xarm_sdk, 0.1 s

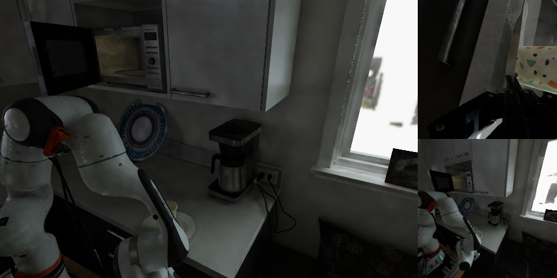R 273 -265 33, 79 48 -39, 33 21 92, 1. Camera -237 -726 712, 82 44 -37, 47 -88 0
arm.set_servo_cartesian([273.3, -264.8, 33.2, 112.7, 0.2, 121.7])
arm.set_gripper_position(13)

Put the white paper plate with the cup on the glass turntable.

arm.set_servo_cartesian([272.3, -265.6, 54.1, 107.3, 0.2, 122.2])
arm.set_gripper_position(0)
